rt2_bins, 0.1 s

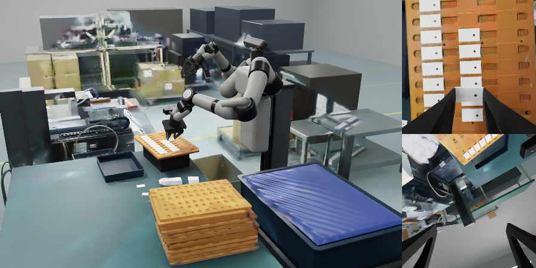R 278 -253 404, 76 3 -65, 31 86 40, 89. L 417 -22 155, 8 -44 -90, -99 -10 -4, 34. Camera 923 1758 846, -33 -88 -34, -94 35 0

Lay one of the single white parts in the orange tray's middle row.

0 128 128 128 128 128 128 3 131 112 127 127 127 131 168
